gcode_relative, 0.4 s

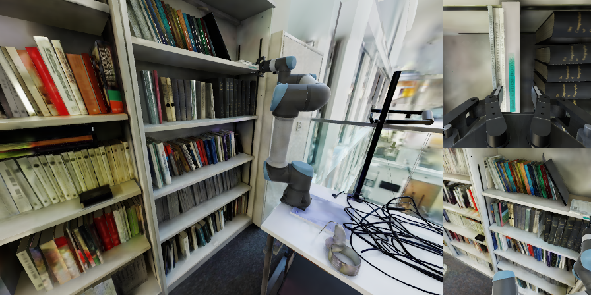R 499 -205 800, 100 -8 0, 0 1 -100, 45. Camera -204 871 589, 65 -69 -31, -72 -69 2

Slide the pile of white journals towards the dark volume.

G91 G1 X3.9 Y-0.3 Z-0.1 A0.0 B0.0 C0.0 S44.8
